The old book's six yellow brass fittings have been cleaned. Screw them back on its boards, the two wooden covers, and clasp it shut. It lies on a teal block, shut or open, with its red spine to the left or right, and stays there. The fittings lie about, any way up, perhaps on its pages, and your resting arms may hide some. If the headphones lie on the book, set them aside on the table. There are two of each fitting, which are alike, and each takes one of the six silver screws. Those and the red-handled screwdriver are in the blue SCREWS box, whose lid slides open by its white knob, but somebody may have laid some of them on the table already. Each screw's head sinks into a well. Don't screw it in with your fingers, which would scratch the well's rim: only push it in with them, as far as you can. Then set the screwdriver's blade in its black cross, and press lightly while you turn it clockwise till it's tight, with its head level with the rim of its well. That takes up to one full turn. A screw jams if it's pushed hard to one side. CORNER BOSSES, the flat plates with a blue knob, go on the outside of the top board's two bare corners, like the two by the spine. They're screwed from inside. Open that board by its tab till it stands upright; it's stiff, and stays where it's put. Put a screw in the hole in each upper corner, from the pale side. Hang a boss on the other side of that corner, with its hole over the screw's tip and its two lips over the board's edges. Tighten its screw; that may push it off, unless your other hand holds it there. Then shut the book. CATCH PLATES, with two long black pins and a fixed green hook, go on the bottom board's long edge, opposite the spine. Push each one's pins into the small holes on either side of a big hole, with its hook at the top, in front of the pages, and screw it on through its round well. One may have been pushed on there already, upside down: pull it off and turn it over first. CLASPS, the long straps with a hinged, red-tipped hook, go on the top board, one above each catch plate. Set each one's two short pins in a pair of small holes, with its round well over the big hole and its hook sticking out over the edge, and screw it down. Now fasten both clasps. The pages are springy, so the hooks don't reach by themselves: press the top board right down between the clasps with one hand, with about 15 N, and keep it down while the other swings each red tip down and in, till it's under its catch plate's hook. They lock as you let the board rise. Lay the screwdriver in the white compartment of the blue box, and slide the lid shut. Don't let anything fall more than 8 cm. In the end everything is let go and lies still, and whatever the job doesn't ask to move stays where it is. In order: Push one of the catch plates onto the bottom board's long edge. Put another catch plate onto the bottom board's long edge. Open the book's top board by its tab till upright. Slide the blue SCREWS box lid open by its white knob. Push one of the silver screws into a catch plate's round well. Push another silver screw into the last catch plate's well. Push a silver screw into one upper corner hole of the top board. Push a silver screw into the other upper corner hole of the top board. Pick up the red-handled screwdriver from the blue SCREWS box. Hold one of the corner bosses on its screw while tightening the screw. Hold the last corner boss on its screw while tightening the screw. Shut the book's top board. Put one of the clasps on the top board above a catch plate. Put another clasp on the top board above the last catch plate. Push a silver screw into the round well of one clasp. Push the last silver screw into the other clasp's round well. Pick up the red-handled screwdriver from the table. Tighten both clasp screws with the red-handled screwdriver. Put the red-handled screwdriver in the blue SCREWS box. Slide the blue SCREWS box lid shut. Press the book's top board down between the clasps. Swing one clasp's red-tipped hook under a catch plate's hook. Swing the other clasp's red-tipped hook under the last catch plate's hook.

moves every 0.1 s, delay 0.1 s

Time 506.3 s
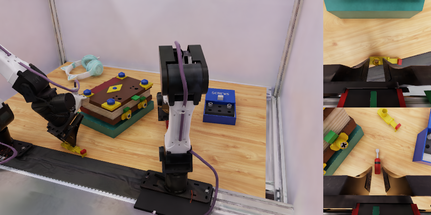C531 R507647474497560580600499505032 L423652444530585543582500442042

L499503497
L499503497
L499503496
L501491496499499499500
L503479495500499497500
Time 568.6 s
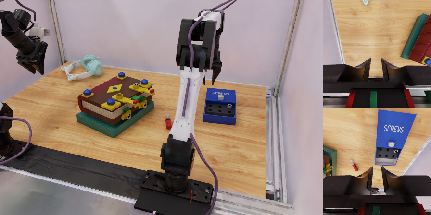C531 R548623498506596526599497489027 L382613505518582554595500469035

R546522510502502500500
R544521508501502500500
R540518508501501500500
R533516507501501500500
R527513506
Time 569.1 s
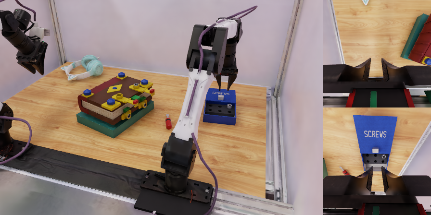C531 R565630500508596527598497483027 L382613505518582554595500469035

R522512505501500500500
R519510505
R513509504
R509509503
R505511502
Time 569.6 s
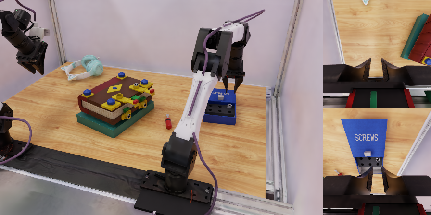C531 R570632500508596527598497482027 L382613505518582554595500469035

R504513501500499501500
R502516498
R501516497
R502513497
R503506499
